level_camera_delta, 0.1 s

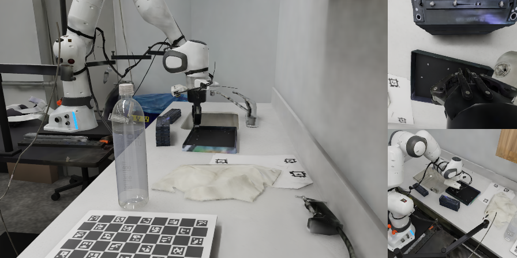R 7 351 1204, -3 100 0, -7 0 100, 17. Camera 387, 0 28 96, 100 1 0

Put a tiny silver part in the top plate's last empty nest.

R509509495500500498501
